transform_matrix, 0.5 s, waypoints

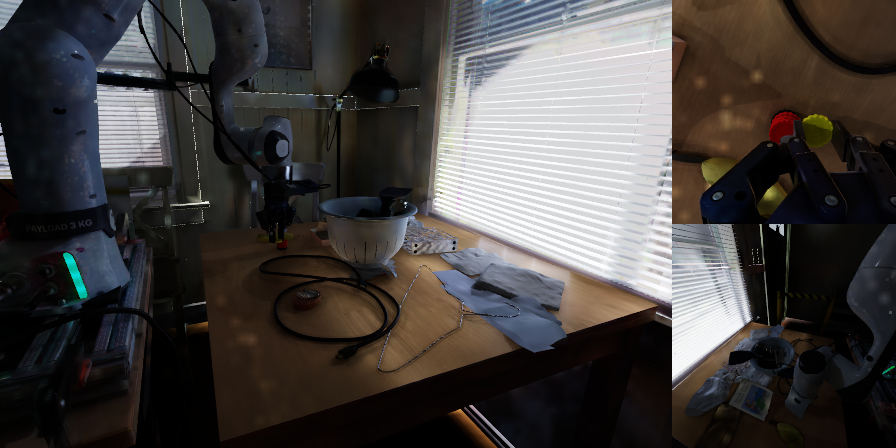R 422 307 43, -4 -1 -100, -90 -43 4, 31. Camera 154 -671 373, 41 87 -28, 90 -43 1
matrix: 0.432 -0.901 -0.043 0.422 -0.902 -0.432 -0.007 0.307 -0.013 0.042 -0.999 0.043; gripper: 0.031

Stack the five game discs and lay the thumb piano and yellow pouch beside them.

matrix: 0.426 -0.905 -0.009 0.440 -0.905 -0.426 0.008 0.322 -0.011 0.004 -1.000 0.043; gripper: 0.000
